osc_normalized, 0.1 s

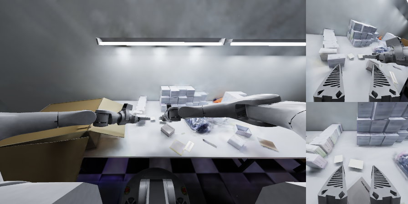R 534 -95 86, 69 3 -72, 3 -100 -2, 108. L 442 107 171, 63 -53 -56, -46 -84 29, 118. Base. Camera -118 25 654, 86 0 -50, 0 -100 0

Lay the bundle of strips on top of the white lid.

[0.002, 0.012, -0.019, 0.004, 0.019, -0.031, -0.80, 0.000, 0.000, 0.000, 0.000, 0.000, 0.000, -1.00, 0.000, 0.000, 0.000]
